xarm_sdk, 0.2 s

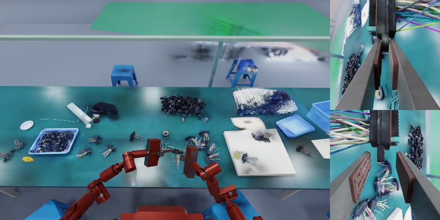R 478 -127 252, 73 21 -65, 68 -12 73, 29. L 502 -33 241, 38 -78 -50, -68 13 -72, 7. Camera -60 -13 1259, 67 1 -74, 1 -100 0
right.set_servo_cartesian([478.2, -126.9, 252.4, 131.7, -13.1, 94.4])
right.set_gripper_position(261)
left.set_servo_cartesian([502.4, -33.3, 241.2, -124.8, -28.7, -135.2])
left.set_gripper_position(66)

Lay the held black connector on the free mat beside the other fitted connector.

right.set_servo_cartesian([474.3, -139.8, 266.0, 131.8, -13.1, 94.1])
right.set_gripper_position(293)
left.set_servo_cartesian([508.5, -15.0, 254.5, -124.5, -28.5, -135.1])
left.set_gripper_position(0)
